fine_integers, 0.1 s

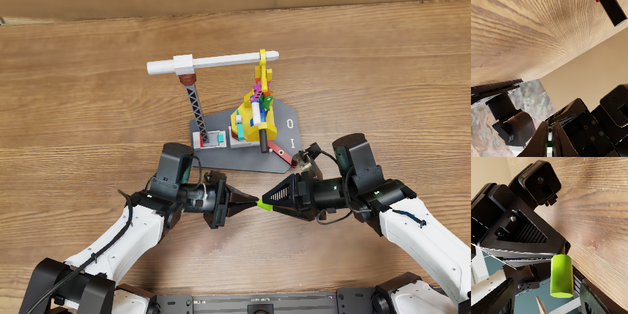R 199 -23 139, -2 91 -41, -15 -41 -90, 46. L 210 17 113, -1 -91 -41, 84 -23 49, 5. Camera 34 27 900, 33 2 -94, -4 -100 -4
19857,-2335,13852,-19954,1360,1131,4625,20960,1655,11295,18042,9740,-6441,508

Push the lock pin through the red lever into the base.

19607,-2066,12763,-20072,1796,1224,4666,20976,1650,11312,18044,9754,-6453,0
